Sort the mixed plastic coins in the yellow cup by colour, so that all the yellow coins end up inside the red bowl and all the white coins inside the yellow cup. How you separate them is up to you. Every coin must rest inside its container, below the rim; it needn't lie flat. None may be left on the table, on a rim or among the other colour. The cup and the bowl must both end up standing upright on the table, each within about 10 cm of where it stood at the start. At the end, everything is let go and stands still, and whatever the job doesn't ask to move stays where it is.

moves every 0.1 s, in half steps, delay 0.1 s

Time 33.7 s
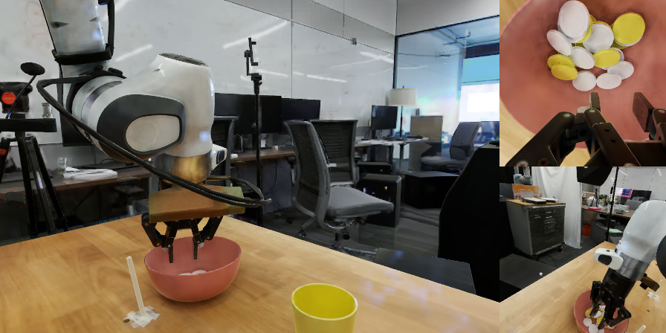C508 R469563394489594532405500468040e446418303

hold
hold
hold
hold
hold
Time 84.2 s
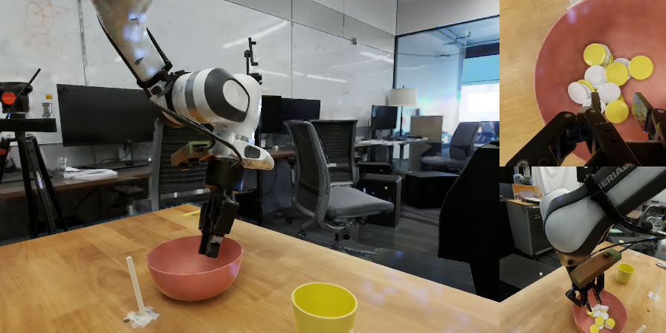C508 R482562391481590461455527585039e433435337

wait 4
R500500498503508493500
R501498496504516485500
R501498492504526477500
R500498488507534468500
R495494483509538466500
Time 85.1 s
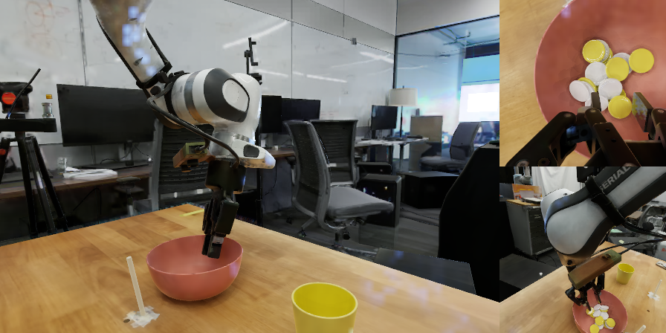C508 R484562391485592463469531590039e431433337

R492490479510540464500
R490488477510540464500
R490486475510540464500
R489486473510540464500
R491488473508538462500
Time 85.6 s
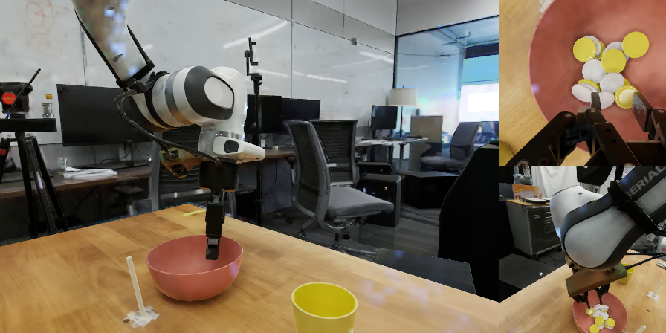C508 R484562390495595469498531595039e426427335

R493488471508538462500
R493488473508536462500
R493488473508536462500
R493488473508536462500
R494490475508536462500
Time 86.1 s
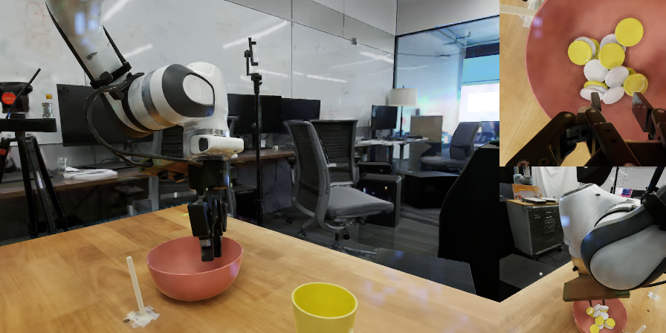C508 R485561387508595471529526592039e419423335

R492490475508536462500
R492492477510536462500
R492492477510536464500
R492494479510536464500
R492496479508536464500
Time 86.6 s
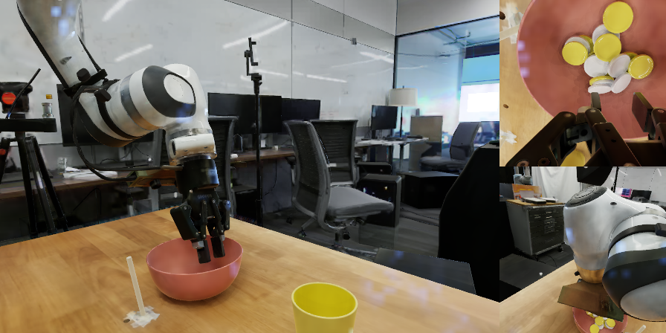C508 R485560384522592469557514581039e411421336

R495498481508534464500
R497502482508534464500
R499508484508534464500
R502512486508534464500
R505526483506522473500
